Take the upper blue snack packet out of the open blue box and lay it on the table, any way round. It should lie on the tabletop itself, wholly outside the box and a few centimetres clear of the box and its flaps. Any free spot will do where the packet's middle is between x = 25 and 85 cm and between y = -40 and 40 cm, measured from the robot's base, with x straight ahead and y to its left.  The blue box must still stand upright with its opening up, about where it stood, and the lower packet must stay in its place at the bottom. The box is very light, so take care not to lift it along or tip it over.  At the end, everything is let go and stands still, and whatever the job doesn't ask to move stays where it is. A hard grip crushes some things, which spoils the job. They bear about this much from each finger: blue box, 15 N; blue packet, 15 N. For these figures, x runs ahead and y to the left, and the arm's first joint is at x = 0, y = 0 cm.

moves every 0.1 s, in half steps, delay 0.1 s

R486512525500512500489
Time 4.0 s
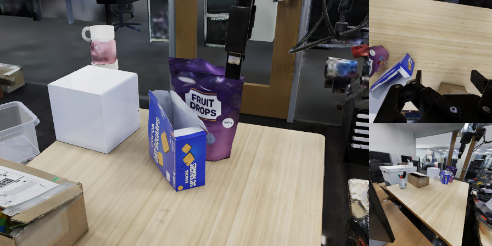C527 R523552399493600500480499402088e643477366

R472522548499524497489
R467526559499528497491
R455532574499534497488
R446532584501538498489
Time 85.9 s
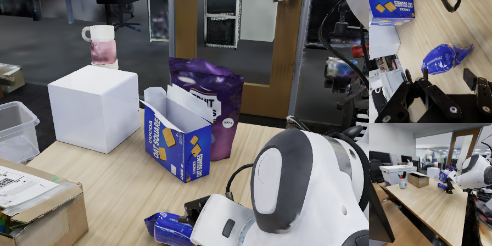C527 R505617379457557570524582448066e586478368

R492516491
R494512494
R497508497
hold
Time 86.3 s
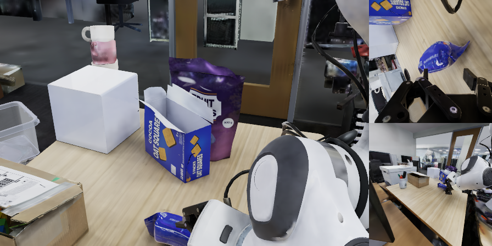C527 R504618377457557569524582447066e584479369

hold
R501496503
R501496503
R501496503
R501496503
R501496503
R501496503
R501496503
R501496503
R501496503
R501496503
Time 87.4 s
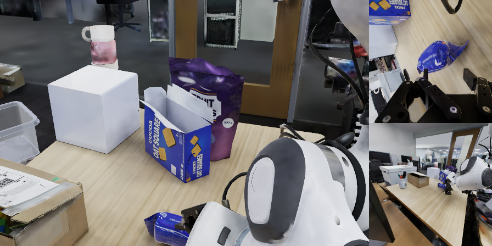C527 R504619377457557570523582447066e583480369

hold
hold
hold
hold
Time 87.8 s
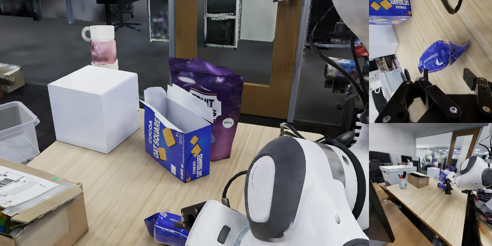C527 R504618378457557570523582447066e583480369

hold
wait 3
R508500482496500499500
R517498468492500498500
R526488458489502494500
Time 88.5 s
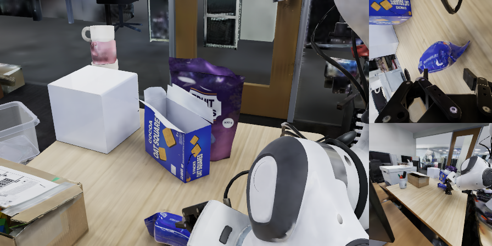C527 R504618377456557569524582447066e584479368

R532476453486502491500
R530446457480502485500
R526420464476500482500
R521394479473498481500
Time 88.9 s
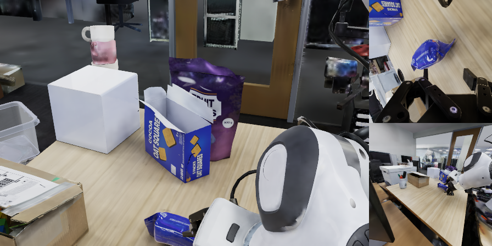C527 R508617370460566564526575440066e592477366

R518378495471498480500
R517376520470496482505
R516378535470496482505
R518388542470494482508
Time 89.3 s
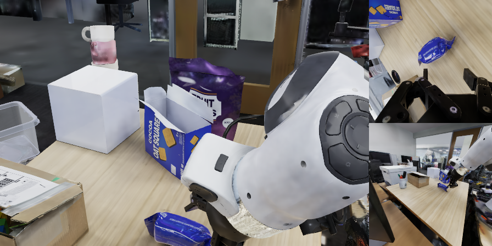C527 R509600369469579553533562428069e615473362

R520396542470494482500
R517434526477494486500
R517470514487496489500
R518500502495498490500
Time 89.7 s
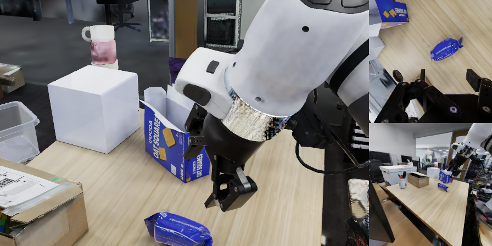C527 R509584375471586541536550421076e632474364

R518514495499498489500
R514516496499498489500
R511512497499500489500
R508510501499500491500
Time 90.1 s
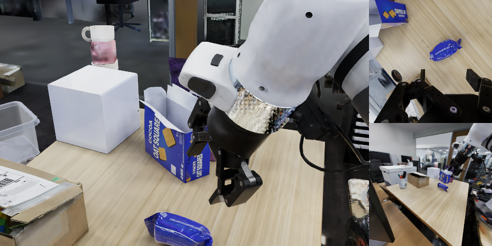C527 R511584375472587540538548421076e634474364

R503506499500500494500
R498504499
R496502499
R494500498
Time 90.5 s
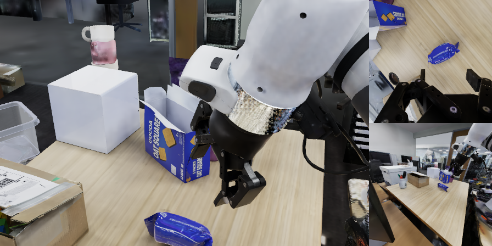C527 R512585375475588540539547421076e634474364

R494498498
R494498498
R496498499
hold
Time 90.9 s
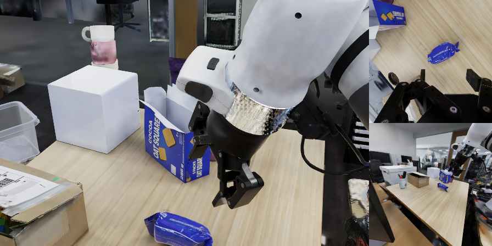C527 R512585375475588540539547421076e633474364

hold
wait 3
R493496529496500499500
R484490558493498496500
R478488575491498495500
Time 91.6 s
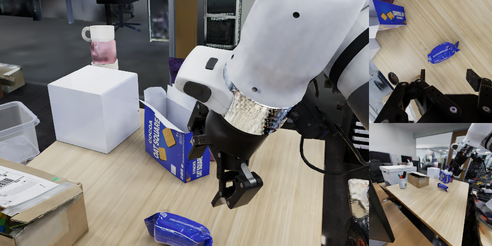C527 R511585376476589539540546421076e632474365

R471486590487498494500
R469488591487496494500
R467492584487496494500
R465492583487494494505
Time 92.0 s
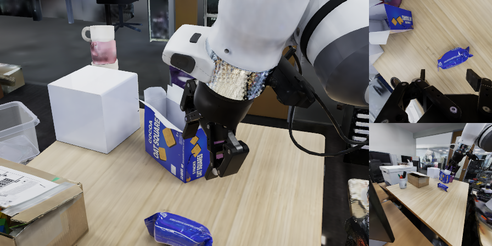C527 R509582388480591535542541419076e631473367

R462494585487494494505
R464494581487494496505
R462492585487496496500
R461492588487496494500
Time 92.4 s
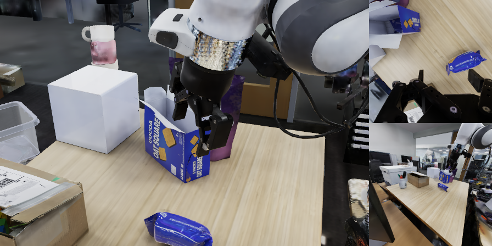C527 R505580400483594529545534417081e626473370

R464492585489496494500
R465492590490496493500
R466492592488496492500
R468492586490496493500
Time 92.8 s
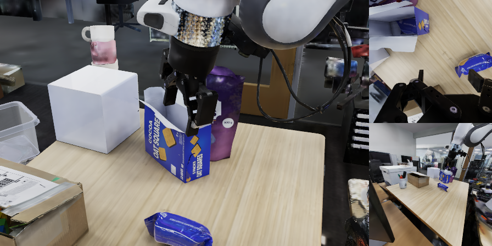C527 R501578412485596523547527416081e619472374

R466490592490496493506
R466490594490496491506
R467490590490496491500
R473494596490496491500
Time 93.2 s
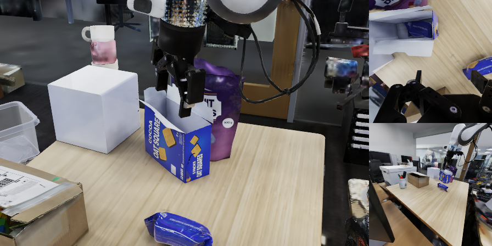C527 R497576425488598516549520415088e612472377

R479500600490496491500
R485502587492498493500
R497510589492498493500
R507516588492500493500
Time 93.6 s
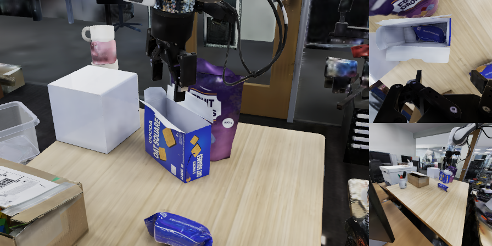C527 R495576437492599511551513415087e603474380

R512516575494500494500
R513520571496500494500
R513520563
R513520559497500497500
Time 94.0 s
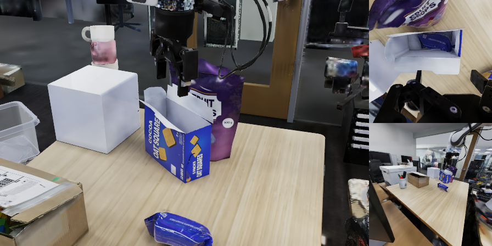C527 R497579447495600507551508414087e598475383

R511516550
R508518540
R505518531499500497500
R505520525
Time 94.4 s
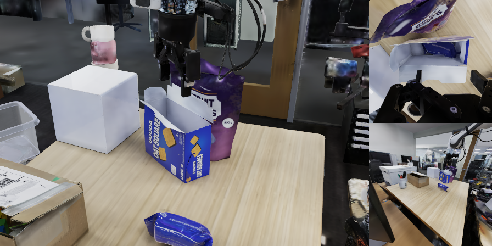C527 R499582452496600505551506414087e595476385

R503518522
R505518523
R505516523
R505516525
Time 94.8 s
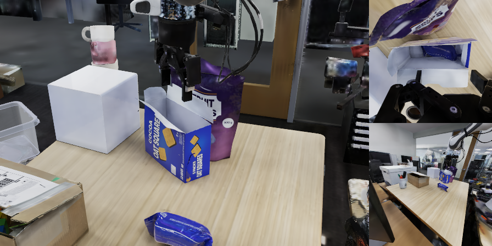C527 R499585453498600504552504414087e593477385

R503512524
R499508523
R497504522
R498502520
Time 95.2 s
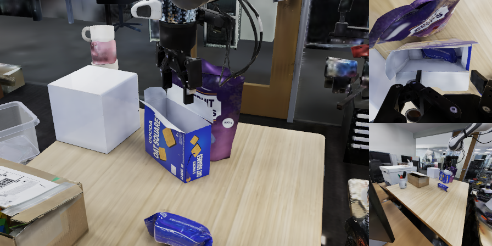C527 R500586453499600503552503414087e592477386

R497500522
R497500522
R498502518
R498502512
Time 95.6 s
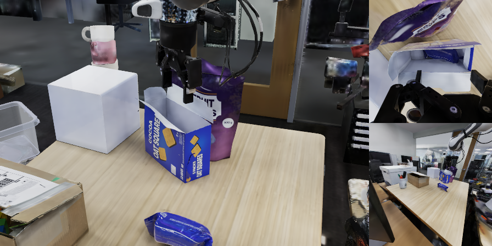C527 R500586455498600504551504414087e592477386

R499502504
hold
hold
hold
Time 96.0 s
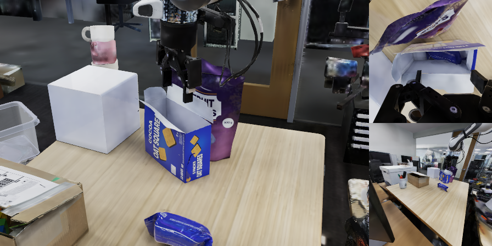C527 R500587456497600505551506414087e591478386

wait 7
R499526496
R499554496498500499500
R499578496
R499594496497500497500
R498586493496500494500
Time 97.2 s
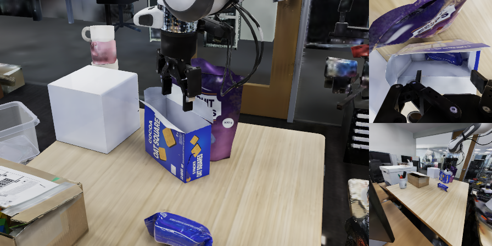C527 R500593455497600504551505414087e589479387

R495574488496500494500
R494554486495502496500
R493538481494504498500
R492522479496510499500
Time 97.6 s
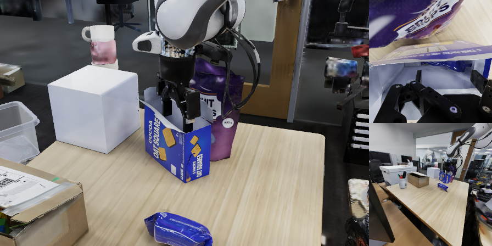C527 R500604453500600501551501414087e583481388

R493510477498516499500
R491502474500520500500
R492500472500522500500
R494500473500522500500
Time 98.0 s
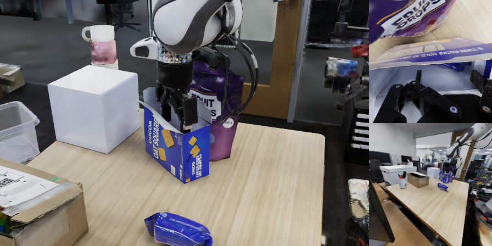C527 R499606450500600500547500412087e582482388

R498500474500522500500
R500498475500522500500
R500498473500520500500
R503496478502516501500
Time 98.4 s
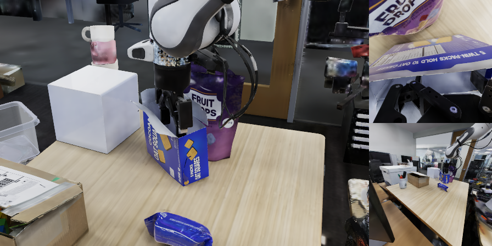C527 R498607448500600500539500408087e582482387

R504496482502512501500
R506494487502510501500
R507494492500508500500
R507492492500506500500
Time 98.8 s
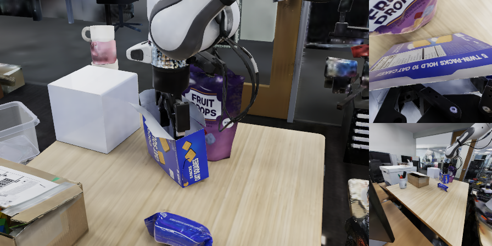C527 R497607446500600500536500407087e582482387

R507492492500506500500
R507494492
R506494494
R503496497
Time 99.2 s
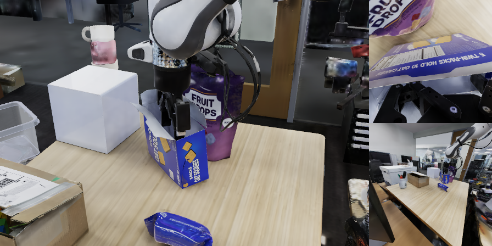C527 R498606446500600500534500406087e582481387

hold
hold
R501502504
R501502504
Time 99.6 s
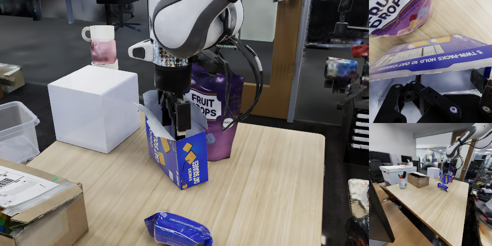C527 R498606445500600500533500406087e583481386

R501502504
hold
hold
hold
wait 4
